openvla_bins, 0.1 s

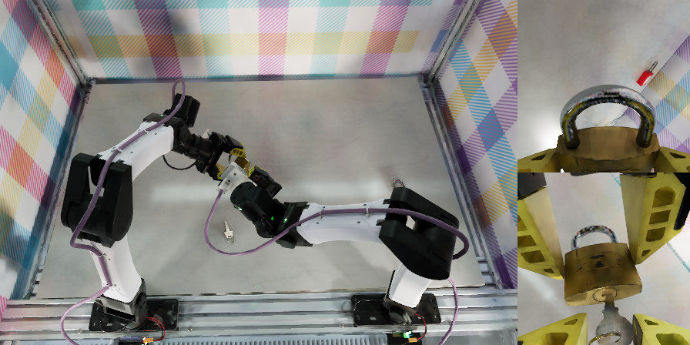R -22 9 931, -24 -55 80, 63 -71 -30, 23. L -56 -22 960, 79 32 52, 51 -82 -27, 47. Camera 948, 0 -51 -86

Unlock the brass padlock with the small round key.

127 128 128 133 127 131 0 128 128 128 128 128 128 6
